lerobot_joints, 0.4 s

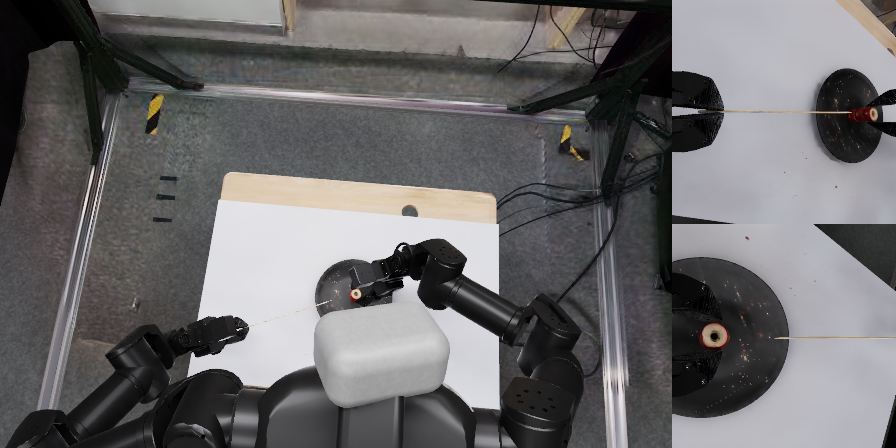R joints -38 -29 75 -86 7 19 56, 316 5 62, -18 45 -87, 93 38 0, 29. L joints 48 59 -2 -112 5 6 -26, 205 281 78, 29 -50 -82, -92 -38 -10, 1. Camera 41 48 1509, 30 2 -95, 7 -100 1
{"right_j1.pos": -38.1, "right_j2.pos": -29.1, "right_j3.pos": 74.9, "right_j4.pos": -86.3, "right_j5.pos": 6.8, "right_j6.pos": 19.1, "right_j7.pos": 55.6, "right_grip.pos": 31, "left_j1.pos": 47.9, "left_j2.pos": 59.4, "left_j3.pos": -1.9, "left_j4.pos": -111.8, "left_j5.pos": 4.6, "left_j6.pos": 6.0, "left_j7.pos": -25.9, "left_grip.pos": 1}

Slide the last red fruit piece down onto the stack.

{"right_j1.pos": -37.8, "right_j2.pos": -29.2, "right_j3.pos": 74.7, "right_j4.pos": -86.0, "right_j5.pos": 6.7, "right_j6.pos": 18.8, "right_j7.pos": 55.1, "right_grip.pos": 45, "left_j1.pos": 47.9, "left_j2.pos": 59.4, "left_j3.pos": -1.9, "left_j4.pos": -111.8, "left_j5.pos": 4.6, "left_j6.pos": 6.0, "left_j7.pos": -25.9, "left_grip.pos": 0}
